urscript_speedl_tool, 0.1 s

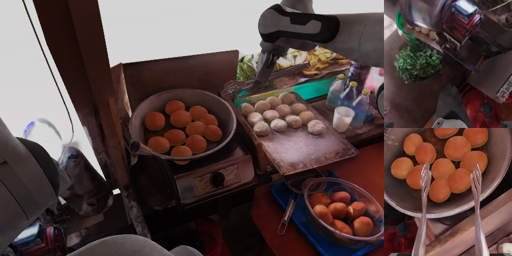R 213 625 918, -34 93 -13, 21 21 95, 54. L -307 576 342, 1 100 0, 50 0 87, 78. Camera 983, 0 67 74, 100 0 0

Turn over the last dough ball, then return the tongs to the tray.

speedl(in_tool([-0.140, 0.022, 0.014, -0.04, 0.03, 0.71]), a=5) # right
rq_move(82) # right
speedl(in_tool([0.000, 0.000, 0.000, 0.00, 0.00, 0.00]), a=5) # left
rq_move(0) # left
